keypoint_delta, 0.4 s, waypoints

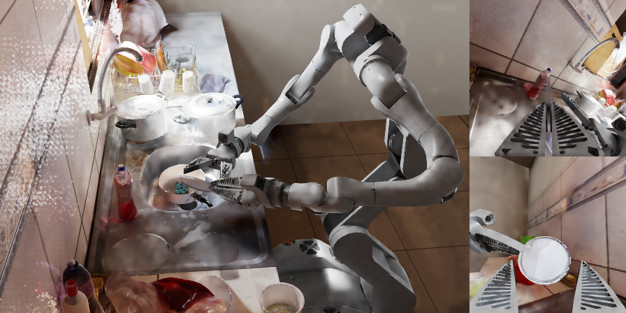R -100 1037 1410, -38 -17 -91, -92 0 39, 117. L -62 1011 1314, -84 25 48, 28 -56 78, 7. Camera 1241, 0 56 83, 100 0 0

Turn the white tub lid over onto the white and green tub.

R561478591445549494465550548 L529494468495525480499511487
